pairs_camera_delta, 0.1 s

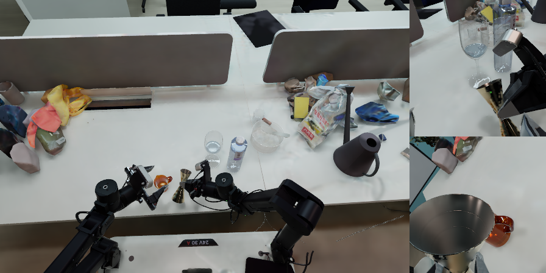R -81 179 921, -92 -15 37, 39 -14 91, 20. L -159 140 831, 73 -40 55, 62 72 -30, 80. Camera 983, 1 -55 -84

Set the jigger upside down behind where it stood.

R: position x=+6 y=-16 z=-8 rotation rx=-23.7 ry=-4.8 rz=+15.3 grip=-16 | L: position x=+32 y=-2 z=-24 rotation rx=+4.0 ry=+5.7 rz=+8.7 grip=-1
